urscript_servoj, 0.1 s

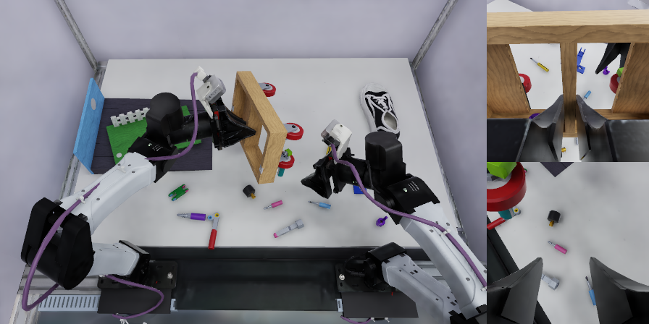R joints 21 46 39 -25 -33 -9, 207 -133 196, 47 76 -45, 80 -58 -16, 55. L joints -28 75 50 22 45 -15, 280 18 281, 29 -96 -5, -91 -29 28, 12. Camera -181 12 955, 48 2 -88, 1 -100 -2
servoj([0.3661, 0.8085, 0.6880, -0.4431, -0.5762, -0.1566]) # right
rq_move(93) # right
servoj([-0.4964, 1.3073, 0.8717, 0.3905, 0.7881, -0.2613]) # left
rq_move(219) # left

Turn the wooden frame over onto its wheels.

servoj([0.4690, 0.7862, 0.6766, -0.5591, -0.2949, -0.1455]) # right
rq_move(91) # right
servoj([-0.5303, 1.3116, 1.0047, 0.0619, 0.6454, -0.1744]) # left
rq_move(255) # left
